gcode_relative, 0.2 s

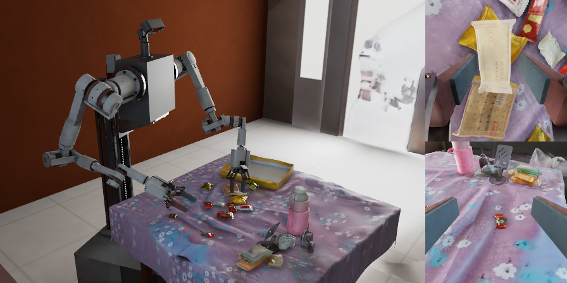R 399 -410 117, 94 -1 -35, 1 -100 3, 78. L 487 -85 39, 4 -35 -94, -67 -70 24, 51. Camera 949 -1676 884, -32 88 -34, 94 34 0

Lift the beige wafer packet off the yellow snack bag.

T2 G91 G1 X0.0 Y0.0 Z0.0 A-0.1 B0.1 C-0.2 S50.0
